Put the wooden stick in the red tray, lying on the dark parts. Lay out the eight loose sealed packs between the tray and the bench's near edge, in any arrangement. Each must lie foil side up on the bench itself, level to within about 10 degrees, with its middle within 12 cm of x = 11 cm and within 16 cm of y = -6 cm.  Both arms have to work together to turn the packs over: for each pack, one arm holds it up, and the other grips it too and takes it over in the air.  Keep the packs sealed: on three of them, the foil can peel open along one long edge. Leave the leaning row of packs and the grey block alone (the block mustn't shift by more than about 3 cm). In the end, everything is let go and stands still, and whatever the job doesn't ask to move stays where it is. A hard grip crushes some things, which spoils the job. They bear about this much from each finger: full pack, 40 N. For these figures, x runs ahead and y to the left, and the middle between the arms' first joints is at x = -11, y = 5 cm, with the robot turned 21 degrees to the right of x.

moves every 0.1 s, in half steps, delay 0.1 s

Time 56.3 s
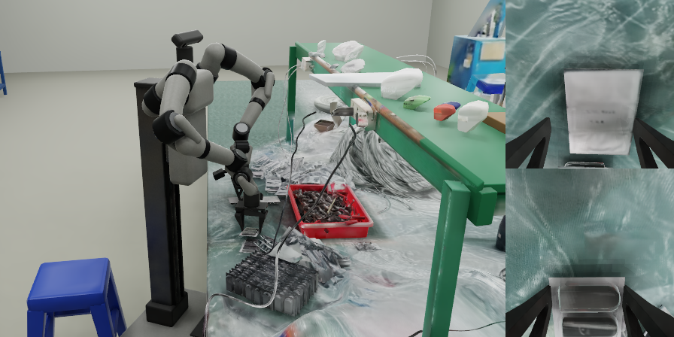C520 R498706657500600494598499480058e436604627 L487705725493600494483505598071e508600796

R501464502519500493500 L516478479482490515505
R506466511526498489500 L516480479481488518500
R506470511531498485500 L520482478480486520500
R497476516534498488500 L520486480480486522500
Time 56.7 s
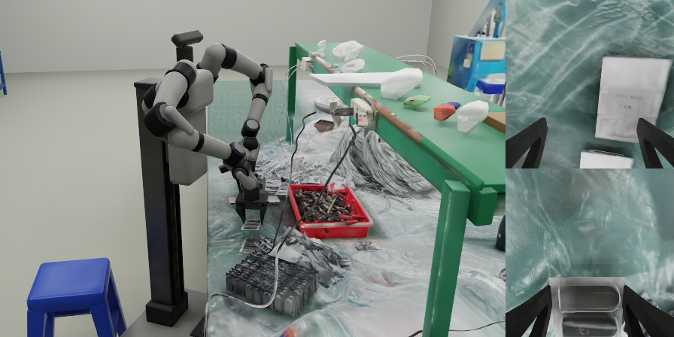C520 R499699660507599512598495481058e431598625 L490699718482596478475517595075e506598801

R497476516536498487500 L520486480480486522500
R504474516535498485500 L518484479478488521500
R501474515533498486500 L517484477478488521500
R500478511534498488500 L518486479480486522500
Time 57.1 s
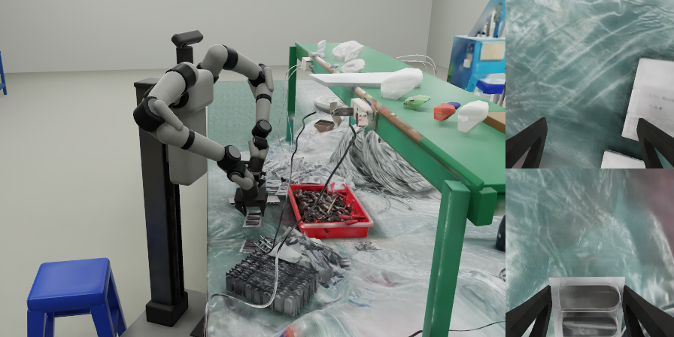C520 R501694665517592536598489482058e425595624 L494696713470587461465527589075e505600803

R502476512534498488500 L519484476478486523500
R504476511533500486500 L519484476478488523500
R505474513535498485500 L519486476478488523500
R503476514535498485500 L518484474478488523500
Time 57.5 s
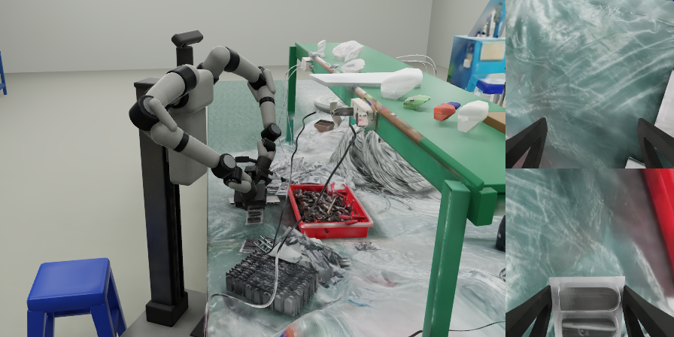C520 R502688669525577559597483481058e422595624 L498692708461575446452534581075e504603804

R505476513533498486500 L516484473478488523500
R504474516534498488500 L514482469478488521500
R505474515535498485500 L514482469478488521500
R507472521537496485500 L514482469477488523500
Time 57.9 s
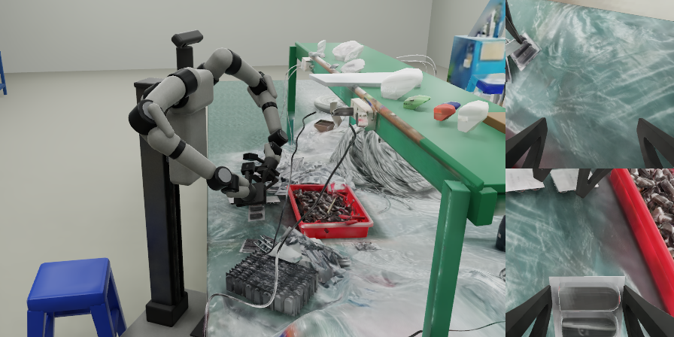C520 R504683671532558575595477477058e422599624 L501689702456559432441538571075e504609803

R504476524536496487500 L517482470477488523500
R506474523535496485500 L517482470477488523500
R506472521535496485500 L515482471478488523500
R506474521537494485500 L514482469478488521500
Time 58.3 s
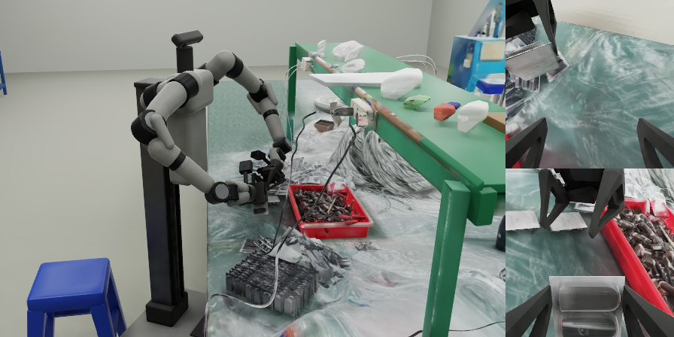C520 R505678674535534587593474473058e423607625 L505685696455539420429539559075e504617801

R506472521537494485500 L516482469476490521500
R506472523537496485500 L516482469477490523500
R506474521533496486500 L514484474480490522500
R506480517528496488500 L507486478483492517500
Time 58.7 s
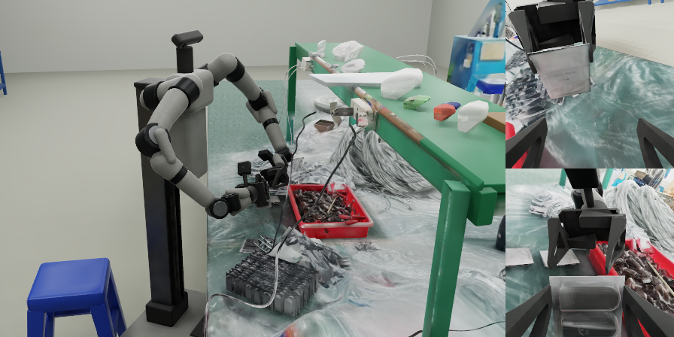C520 R506673678535508593590471469058e425617626 L509681690458519411419536546075e503624798

R505482513522496490500 L508490482486494514500
R503486508512498493500 L505494490493498509500
R502488506511498494500 L503494490494498506500
R501488504511498494500 L503492490494498506500
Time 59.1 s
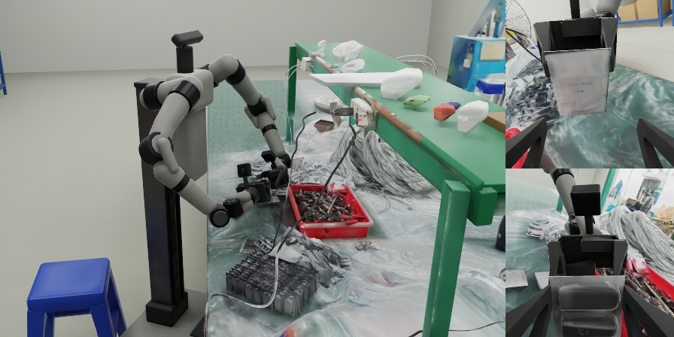C520 R507670680534496594590471467058e427623629 L510679688460509409415533541075e502629796

R502488506511498494500 L505494490492498507500
R500488506511498494500 L504494492494498506500
R503488503511498494500 L505494492494498506500
R503490503511498494500 L504494492494498506500
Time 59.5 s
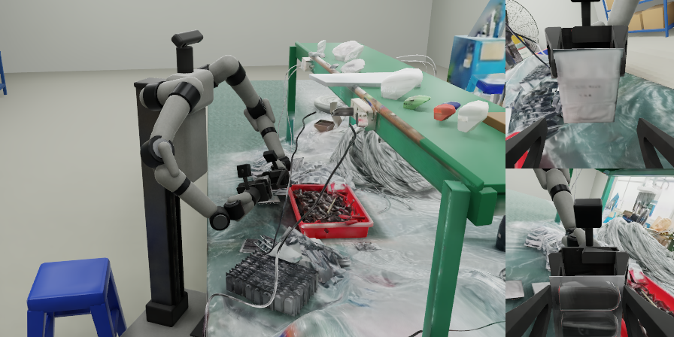C520 R507669681533489594589471465058e427626630 L512678686462503408413531537075e501631795

R501490504509498495500 L504496492493498505500
R501492502
R499496498
R499496496
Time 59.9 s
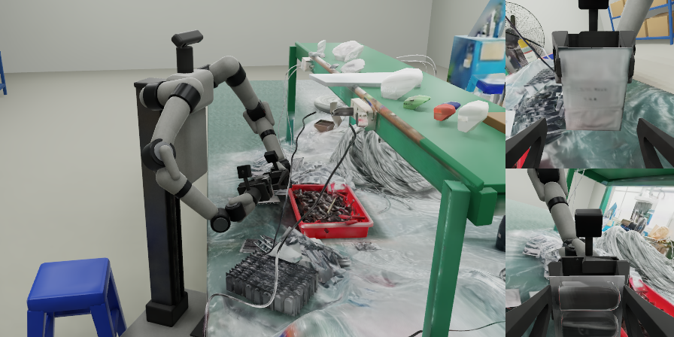C520 R507668682532484593589471465058e427628631 L512678685463499407411530535075e501633793

R499496498
hold
hold
L493496486502498499500
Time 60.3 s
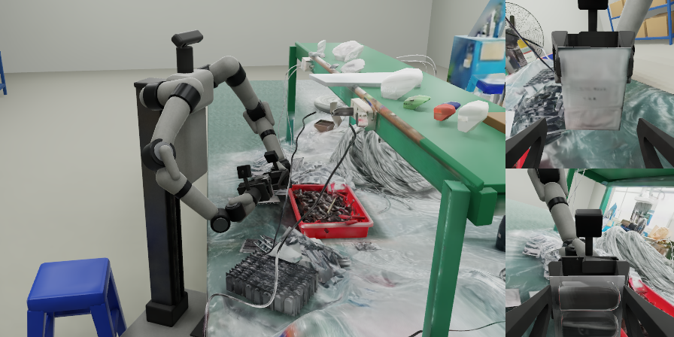C520 R507668682532484593589470465058e427628631 L512678685463499407411530535075e501633793

L485494469503494497500
L483492464503492497500
L480496467503494497500
L489498476503494497500
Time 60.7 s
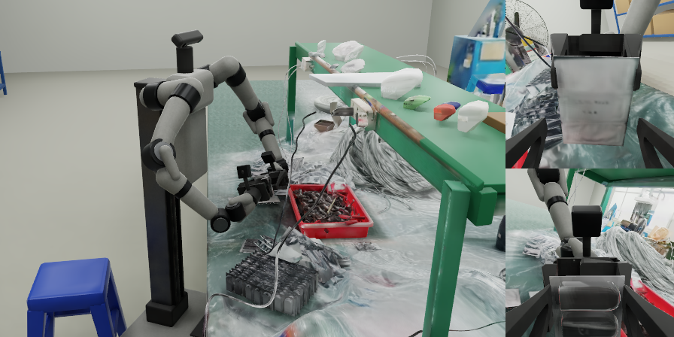C520 R507668682532484593589470465058e427628631 L510677679468501405410531531075e501633793

L491498480
L496500489502500499495
L498502494502500499495
L499502498502500499492
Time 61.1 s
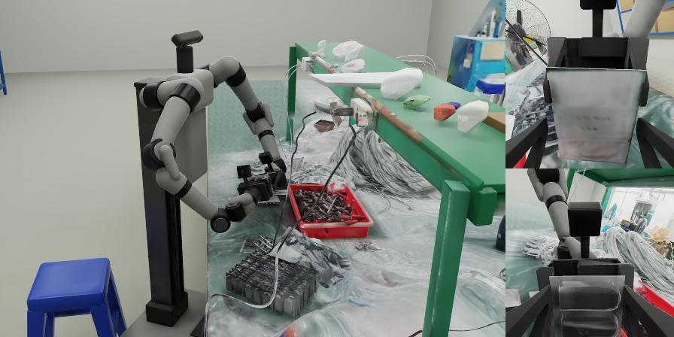C520 R507668682532484593589470465058e427628631 L509676677469501405410531530070e501634792

L499502498502500499492
L500504500502500499492
L500504500502500499492
L499500498502500499492
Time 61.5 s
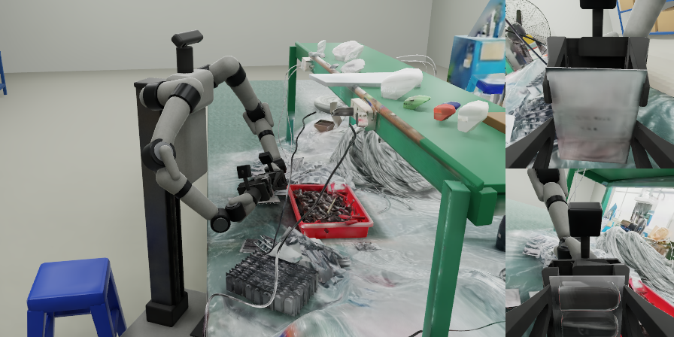C520 R507668682532484593589470465058e427628631 L508677677469501405410531530058e501634792

L500500500499500498492
L500500500499500498492
L500500500500500500495
L500500500500500500495
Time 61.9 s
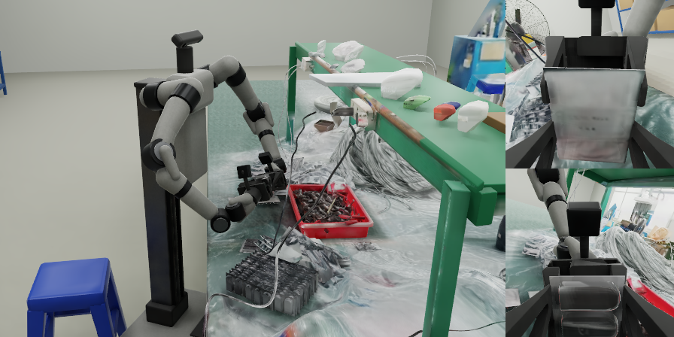C520 R507668681532484593588470464058e428628631 L508677677469502405410531531057e501634792

R500500500500500500514 L500500500500500500506
R500500500500500500513
R500500500500500500508
hold
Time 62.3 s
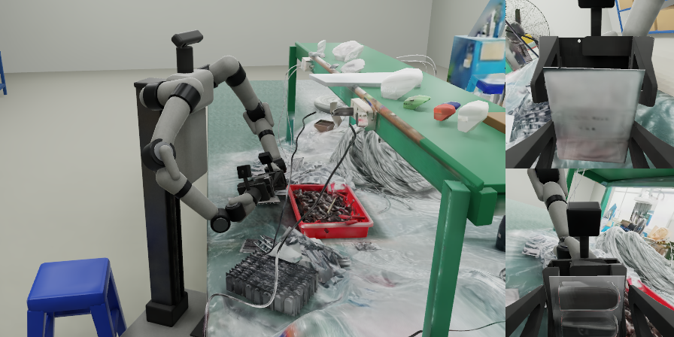C520 R507668681532484593588470464070e427628631 L508677677469502405410531531057e501634792

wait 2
R495506481496500501500 L502500506
R488510460494500500500 L504502511501502497500
R491512452484498502511 L504506518506504494500
R495516457477494506511 L506508521510506492500
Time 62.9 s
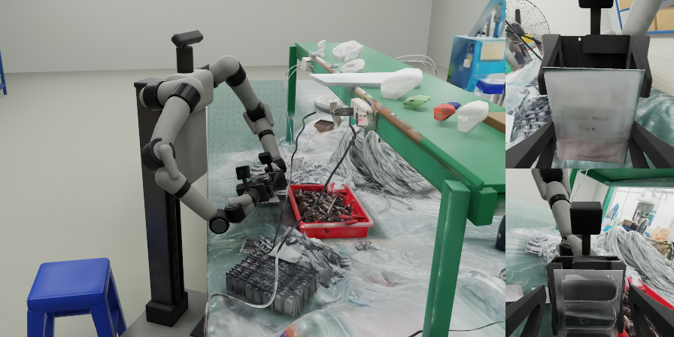C520 R506669676531487594589468466074e427626630 L509677678468503405411532531057e501632793

R500516470469490507507 L506510523515508488500
R506516470465490508500 L503512520516508486500
R508516469462490507500 L504514522517510483500
R511514471462490507500 L506516523520510484500
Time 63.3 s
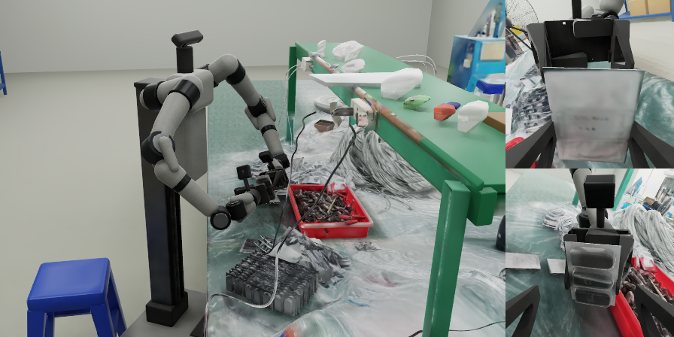C520 R505672672522510597593467483080e428620627 L510679681464515408415536539057e503627795

R511514473460490508500 L504516524522512484500
R511512473460490508500 L504516524523512481500
R512510474462488507500 L506516523523512481500
R510512475462488507500 L506516523523512481500
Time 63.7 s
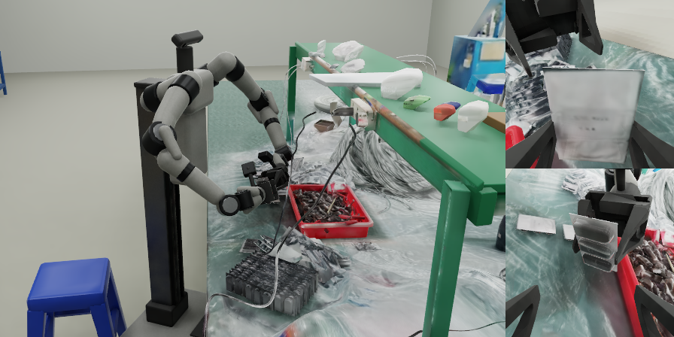C520 R507676667513537592595469499080e430612625 L511682685460533414423539551057e505621796

R509514478462488507500 L504516524523512481500
R509514478460490508500 L504516524523512481500
R506514476460490508500 L507516525523512481500
R506512476462488507500 L507516525522510479500
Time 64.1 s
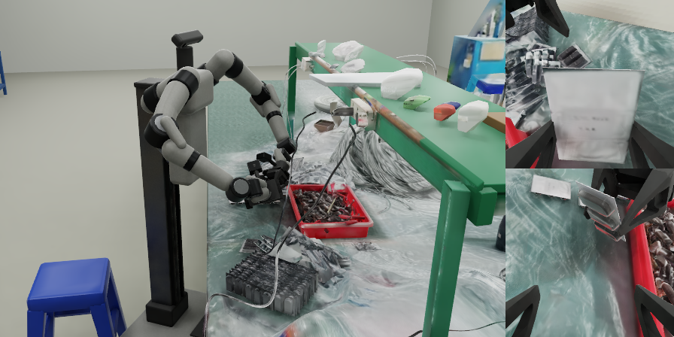C520 R508679663503561579596476515080e432606625 L511685689459550424433540562057e507615797

R508512474462488507500 L507516525523510481500
R506514476460488508500 L505516526523512481500
R508514482462486507500 L509516524523512481500
R510512481462486507500 L507514525521512482500
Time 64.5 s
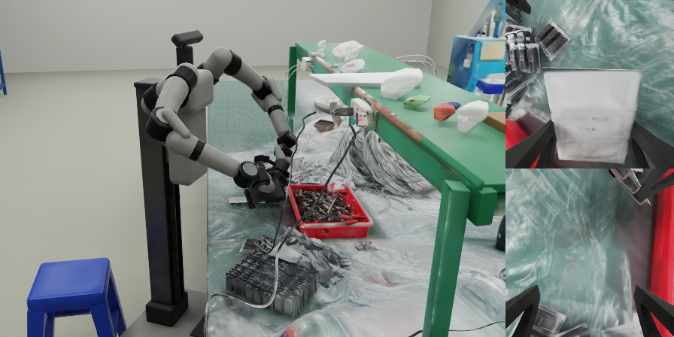C520 R508682658494578562595486527080e434602624 L512688693461564434442539572057e508610796

R510512481462488507500 L506514523521510482500
R510512481462488505500 L506514523523510481500
R510512481462488505500 L506514523523512481500
R510510481462488507500 L508514523523512481500
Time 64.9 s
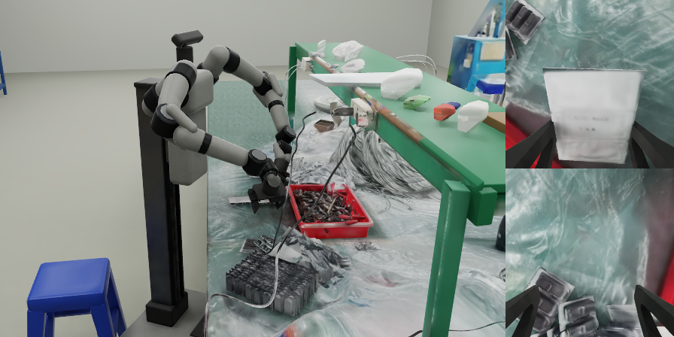C520 R510686653484592535592502539080e438600625 L514692699467580449453533582057e510605795

R510510481462486507500 L505512519521512482500
R511510483462486507500 L505512519521512482500
R511510483462488507500 L506512521521512482500
R511510483464488507500 L506512521521512482500
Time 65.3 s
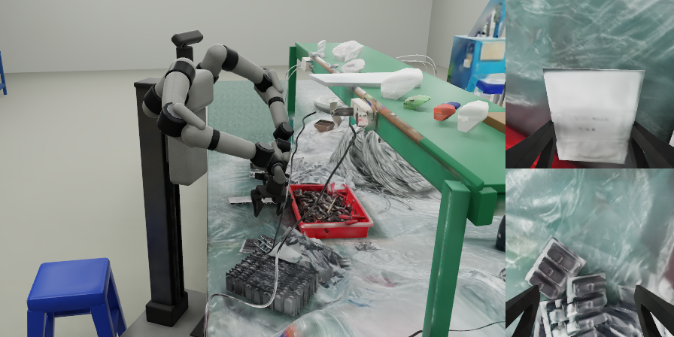C520 R510689648476597507588519544080e443600627 L515695703474590464464526590057e511602793

R513510483463488505500 L505512519523512481500
R510510481462488505500 L505512519523512481500
R505512492478492504500e528490513 L505508513516508486500
R504512501494498500500e520486510 L503504509510506492500
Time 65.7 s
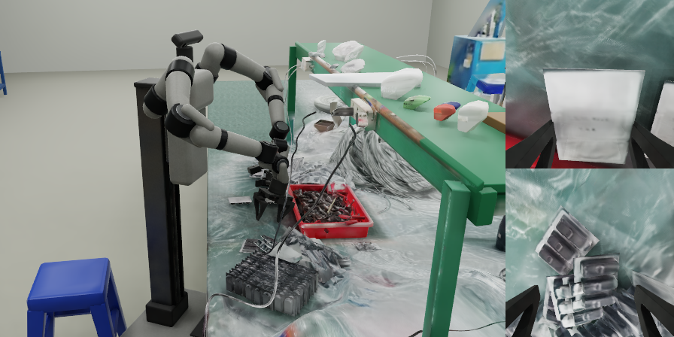C520 R511691645472595484583532546080e447601629 L516698706482596477472518594057e512599791

R506510494 L501504508509504495500
R506508494 L500502506507502495500
R504510494 L502502506507502495500
R503512497 L503502508507504495500
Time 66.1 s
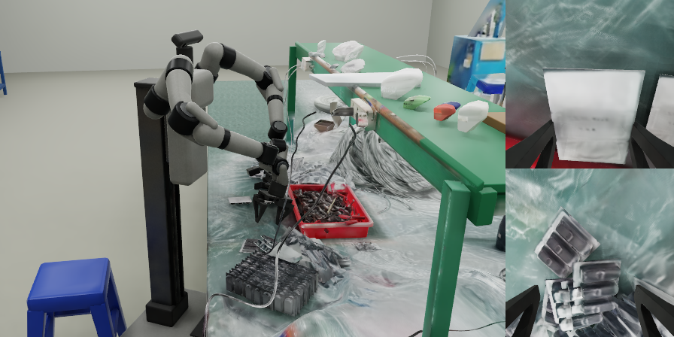C520 R511693645472594482582533546080e449599630 L516698707486597482475514596057e512599790

R501514497e510492505 L503504508507504495500
R500512500e511490507 L503504508507502495500
R503504501 L500502506
R511496500 L501500504
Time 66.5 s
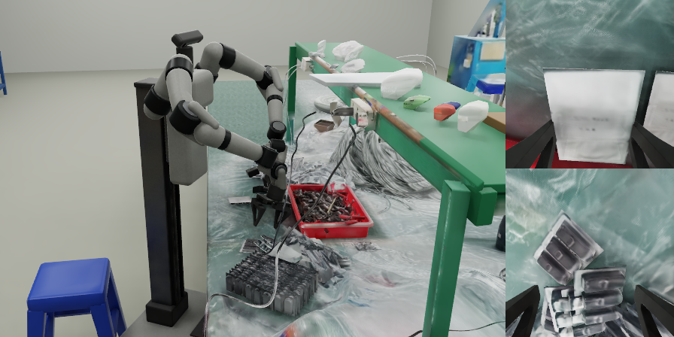C520 R509696644471594482582534546080e450599630 L516699708488598485477512597057e512598789

R510498498
R508498499
R508498499
R506498500
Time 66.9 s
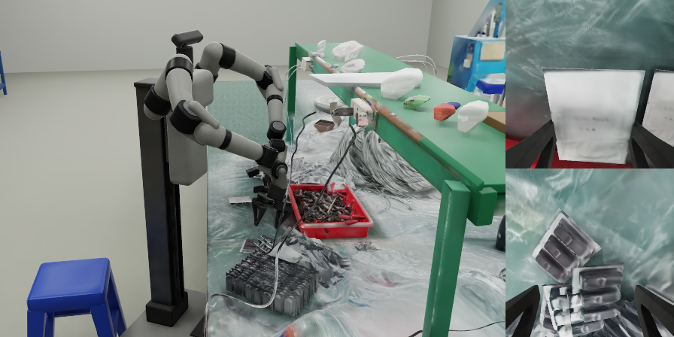C520 R510696644471594482582534546080e450599631 L516699708488598486477511597057e512598789

hold
hold
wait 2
R501520496499502498495 L501516502508504493500
R498540490497504499495 L501532502516508486500
